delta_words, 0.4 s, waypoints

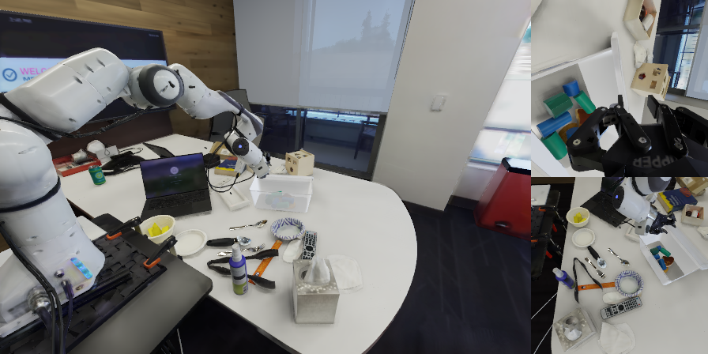R 4 479 1023, 30 62 73, 28 -78 56, 45. Camera 654, -1 46 89, 100 2 0

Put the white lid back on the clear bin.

R left 17 up 3 near 4 tipnear 2 ccw 3 tipright 6 open 1
